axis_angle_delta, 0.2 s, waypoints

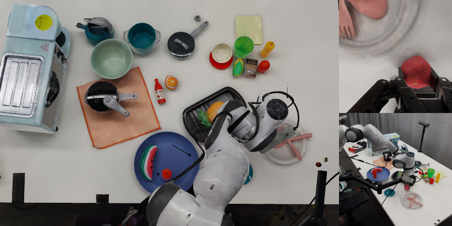R 537 -393 31, 0 0 -100, -50 86 0, 43. Camera 302 -82 1384, 21 1 -98, 2 -100 0

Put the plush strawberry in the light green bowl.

position: 0.0 0.0 0.0; gripper: 0.3
